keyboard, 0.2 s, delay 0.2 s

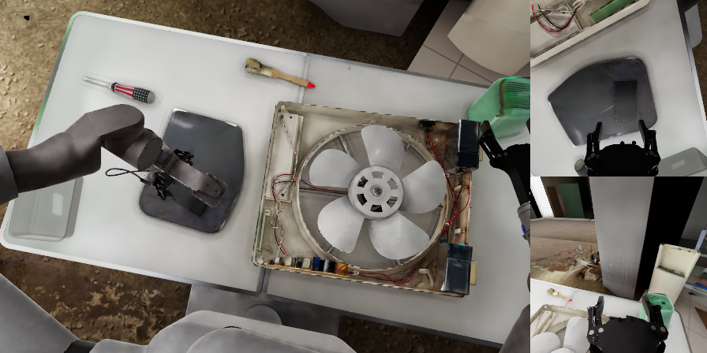R 405 705 233, -7 26 96, 100 1 7, 70. L -186 931 194, 8 100 -5, -52 0 -86, 70. Camera 1019, 0 98 21, 100 0 0

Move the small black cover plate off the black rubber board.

L> d3 s6 x1
